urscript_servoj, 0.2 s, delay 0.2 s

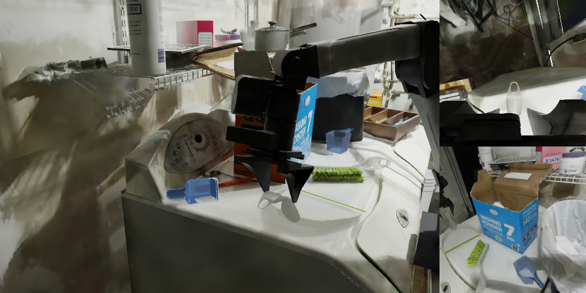R joints 37 118 107 -70 -11 -42, 318 248 97, 1 24 -97, 99 -16 -3, 63. Camera 87 840 403, 51 -80 -32, -85 -53 0
servoj([0.6543, 2.0607, 1.8758, -1.2240, -0.1883, -0.7380])
rq_move(39)

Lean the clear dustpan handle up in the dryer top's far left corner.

servoj([0.6798, 2.0840, 1.8348, -1.1392, -0.1678, -0.7019])
rq_move(40)
